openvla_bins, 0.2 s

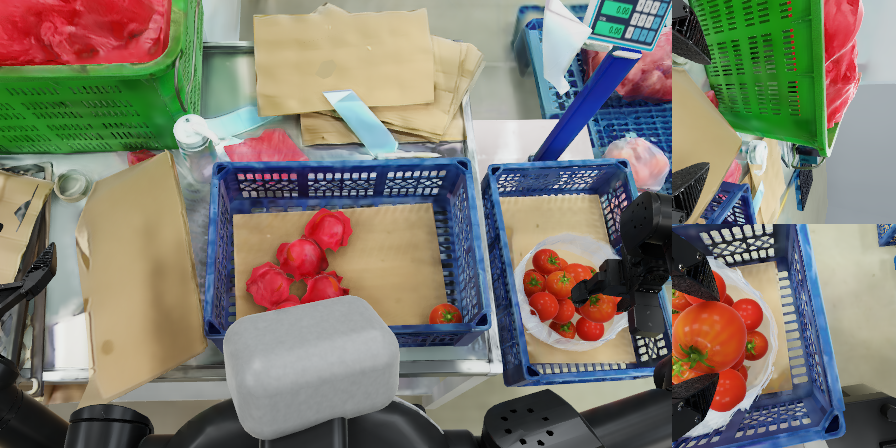R 532 170 1204, 1 50 87, -99 -11 7, 71. L -493 11 953, 33 -74 59, 94 31 -13, 92. Camera 1397, 1 -38 -92

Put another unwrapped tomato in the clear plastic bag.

130 137 147 129 128 128 186 128 128 128 128 128 128 255
